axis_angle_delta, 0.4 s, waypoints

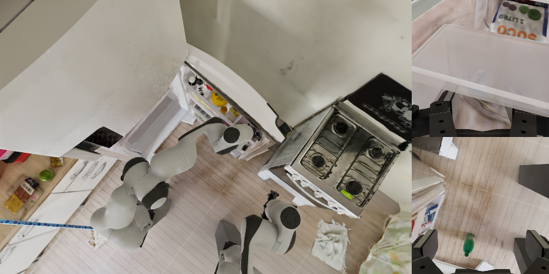R 337 -293 315, 3 1 -100, -100 0 -3, 85. L 682 -141 200, 38 -36 -85, 28 92 -27, 44. Camera 339 8 1475, 17 7 -98, 36 -93 0

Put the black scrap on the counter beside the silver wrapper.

left position: 0.9 1.4 -0.2; rotation: 0.80 -0.23 0.56 13.2
